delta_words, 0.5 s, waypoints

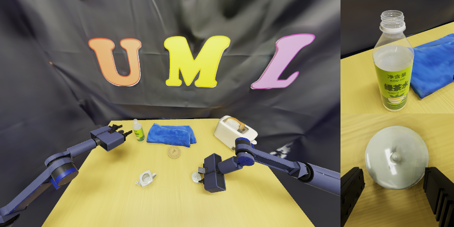R 170 611 191, -36 93 9, 26 0 96, 42. L -276 442 391, 47 34 81, 86 0 -50, 81. Base. Camera 651, 0 63 78, 100 0 0

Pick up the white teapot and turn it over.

R right 65 up 72 near 5 tipaway 0 open 40 L right 0 tipaway 0 open 1 B500500499
